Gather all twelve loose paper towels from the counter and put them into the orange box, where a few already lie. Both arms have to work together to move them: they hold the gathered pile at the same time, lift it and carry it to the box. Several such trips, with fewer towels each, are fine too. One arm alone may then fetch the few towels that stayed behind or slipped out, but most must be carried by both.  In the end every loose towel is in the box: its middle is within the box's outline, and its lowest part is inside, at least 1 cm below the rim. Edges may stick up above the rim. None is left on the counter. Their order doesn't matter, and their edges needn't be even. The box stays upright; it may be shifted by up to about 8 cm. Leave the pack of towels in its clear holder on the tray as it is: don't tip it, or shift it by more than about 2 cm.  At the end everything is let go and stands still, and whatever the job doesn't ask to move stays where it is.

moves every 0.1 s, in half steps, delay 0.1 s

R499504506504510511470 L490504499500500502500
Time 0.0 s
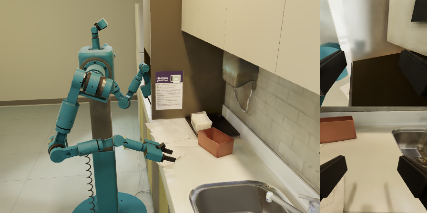C520 R518697595592537515515501401072e376678572 L490693802531595504594469512073e435681768

R498506514511522520471 L478512499499500506500
R499502518513524522483 L476512497499500508500
R499502518513524522495e554528530 L474512496501498508500e481510521
R501500518513524522500e563528523 L476512499501498506500e476512525
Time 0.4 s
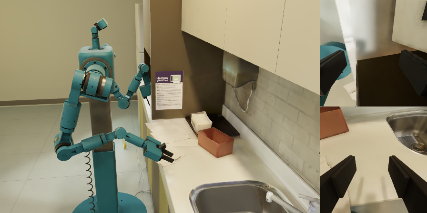C520 R517700597585553502496510401044e382682583 L486694800527596502595472513073e433682768

R501502520511522522500 L474514500501500508500
R501502518511522520500 L474514498499500508500
R501502520513522522500e577520552 L476512499499500506500
R501500520513524522500e589518539 L474512498501498508500e482508516
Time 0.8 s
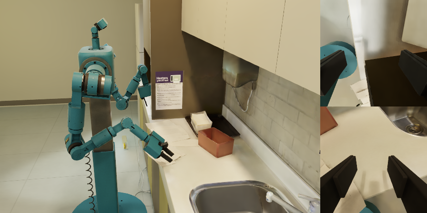C520 R516702600573568492476515404043e396687593 L481697800523597502596477513073e430683771

R505498521511524520500 L474512496501498508500e481510517
R503500521511524520500 L476512499501500506500
R503500523513522522500e590504531 L476512499499500506500
R503500521513522522500e597502512 L474512498499500508500
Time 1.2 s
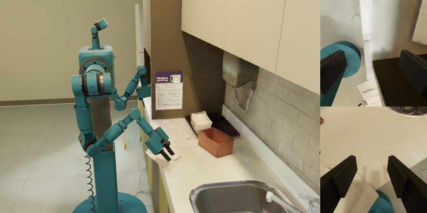C520 R515703603557581486455517412043e413689604 L476699799518598502597482513073e427685772

R504500515509522520500 L474514498501498508500
R504502517511524520500 L476512497501498508500
R503502519513524522500e582490518 L474512496499500508500e482508514
R501504520513522522500e581490502 L476512499499500506500e480508515
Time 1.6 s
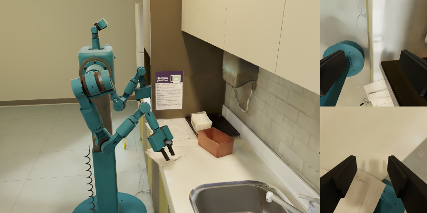C520 R514705606539591484436514424043e430688609 L471701797513599501598487514073e424686772

R504504515509522520500 L474512500501500506500
R504502511506512511500 L484508500
R502504512506510511500e536494489 L486508500499500504500
R498510516508516515500e542494486 L482508497499500506500
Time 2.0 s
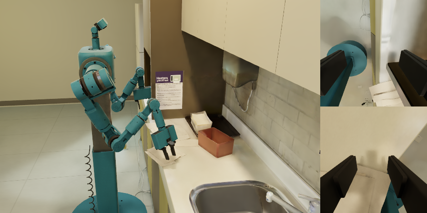C520 R513706608525596486426509434043e442685611 L468703798510599501599490514073e421687773

R502508512506514513500 L484508498
R502508512504512511500 L486508500501498504500
R500510512506512511500e527494492 L484508500501498506500e486504512
R501504510505508507500e520498485 L490506501e493502503
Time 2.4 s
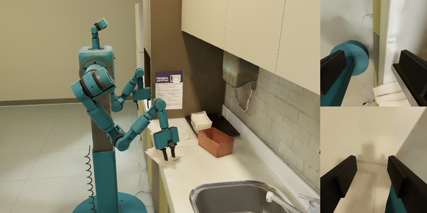C520 R513709611514598488418505443043e448684610 L465704796507600500599493514073e420687773

R503502507503506507500 L492504503
R501506508505508509500 L490506499500500502500
R501502506e511498492 L492504499e497500495
R501502506e509502481 L492504499
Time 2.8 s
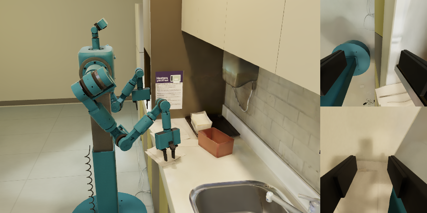C520 R513710611508599490415501447043e451683609 L463705797506600500599494514073e419687773

R501506504500502502500 L490506501499500504500
R501506504502504502500 L488506500
R501502504e506500489 L494504501e499500494
R501502504502502502500e509500481 L494504501
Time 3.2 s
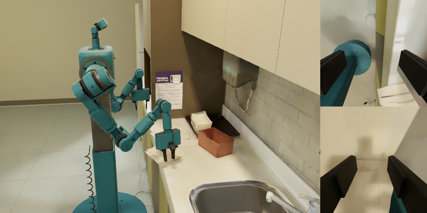C520 R513712612506599490414500448043e452683607 L462705796504600500599496514073e418687772

R502504502 L492504499501500504500
R501504504 L492504501
R501504504500502502500 L494502501
R501500504e508500485 L496502501e498500498
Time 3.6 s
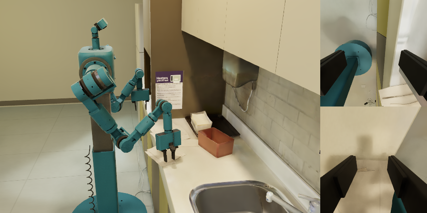C520 R513713611505599490414499450043e453684604 L461706796503600500599497514073e418687771

R501500504e507502477 L494504501
L494504501
R502502502 L494504499500498502500
R501504504 L492504499
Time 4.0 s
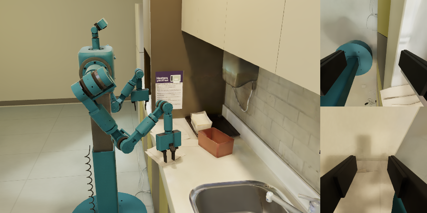C520 R513713612504599490413499450043e454684602 L460706796503600500599497514073e418687771

R502504502e503502478 L492502501
R502502502e506502475 L494504501499500504500
Re501500490 L496504501e500500498
R501500504 L496502501
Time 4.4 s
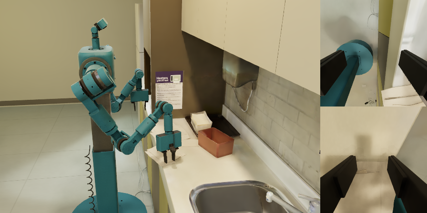C520 R513714611504599490413499450043e454684599 L459707796501600499599499515073e417688771

R501502504 L494502501
R500502502 L494504501
R499502504 L494504501
R501504504e503500480 L494502501
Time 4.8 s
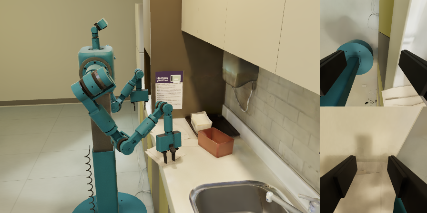C520 R513715612504599490413499450043e454684598 L459707796501600499599499515073e417688770

R502502502e505500477 L494502501
L496502501
R501498504 L496502501
R501498504 L498502502
